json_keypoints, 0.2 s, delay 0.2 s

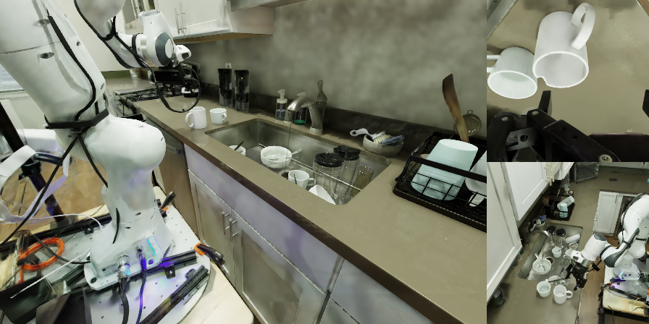R 367 441 174, 37 37 -85, -71 71 0, 88. Camera -21 -494 348, 54 68 -49, 78 -63 -1
{"arm": {"points": [321.7, 396.0, 276.4, 404.7, 402.8, 174.6, 328.4, 478.7, 174.4]}}

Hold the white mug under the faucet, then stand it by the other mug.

{"done": true}
